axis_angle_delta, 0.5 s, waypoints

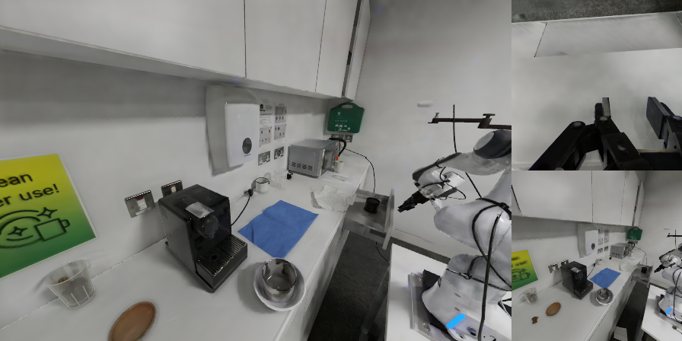R 632 144 -88, 3 49 -87, -100 5 -1, 40. Camera -706 290 544, 71 61 -36, 65 -76 0

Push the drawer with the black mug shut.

position: 0.7 0.3 0.0; rotation: 0.55 0.44 -0.71 1.5
